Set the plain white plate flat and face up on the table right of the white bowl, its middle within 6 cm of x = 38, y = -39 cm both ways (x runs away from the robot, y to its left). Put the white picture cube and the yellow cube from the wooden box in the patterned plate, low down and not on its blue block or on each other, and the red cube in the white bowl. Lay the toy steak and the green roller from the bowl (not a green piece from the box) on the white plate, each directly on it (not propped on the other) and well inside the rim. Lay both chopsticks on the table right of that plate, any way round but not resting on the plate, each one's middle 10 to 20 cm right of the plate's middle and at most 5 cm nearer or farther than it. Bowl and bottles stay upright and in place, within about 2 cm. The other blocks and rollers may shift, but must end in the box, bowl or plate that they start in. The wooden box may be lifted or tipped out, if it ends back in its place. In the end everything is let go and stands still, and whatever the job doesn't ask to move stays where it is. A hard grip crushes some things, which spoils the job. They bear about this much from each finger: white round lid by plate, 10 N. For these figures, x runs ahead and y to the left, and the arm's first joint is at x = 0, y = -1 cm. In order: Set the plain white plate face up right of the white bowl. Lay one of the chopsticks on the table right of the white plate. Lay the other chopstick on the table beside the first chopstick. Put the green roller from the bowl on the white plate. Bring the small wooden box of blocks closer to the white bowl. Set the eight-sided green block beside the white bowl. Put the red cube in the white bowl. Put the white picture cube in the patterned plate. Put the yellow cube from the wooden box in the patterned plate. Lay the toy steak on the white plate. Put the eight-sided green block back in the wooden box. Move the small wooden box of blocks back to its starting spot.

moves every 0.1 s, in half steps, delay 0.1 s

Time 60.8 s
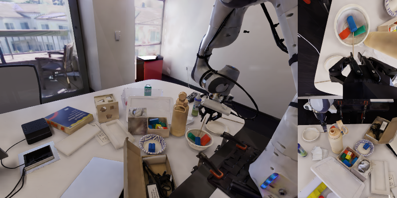C528 R588638436485598509411482541026e574478380

R495544514
R497544514
R499538514
R499532514
R499528512
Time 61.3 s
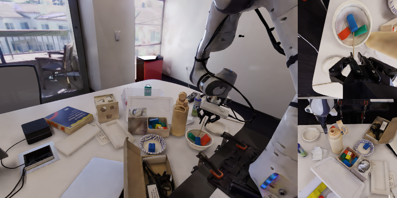C528 R587642437485598509411483541026e572481382

R499524512
R499522510
R500520506
R504518500
R504514498
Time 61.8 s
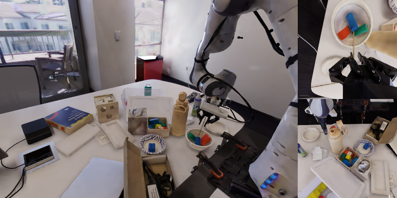C528 R587644437484598509411482542026e572483383

R500510498
R498506500
R498504500
R498504502
R498504502
R500504502
R500504500
